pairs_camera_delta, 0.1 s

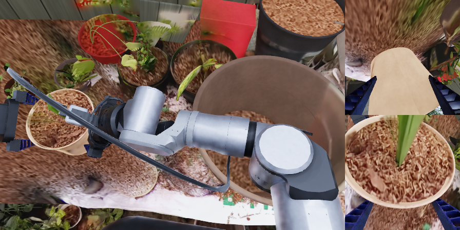R -239 38 701, -68 9 73, 19 -94 30, 103. L -390 25 724, 62 12 77, 5 -99 11, 103. Camera 812, 0 -45 -90

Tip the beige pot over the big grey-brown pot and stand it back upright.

R: position x=+16 y=-21 z=-29 rotation rx=+0.4 ry=-1.8 rz=-0.1 | L: position x=+36 y=-22 z=-25 rotation rx=+1.3 ry=+1.9 rz=+0.8
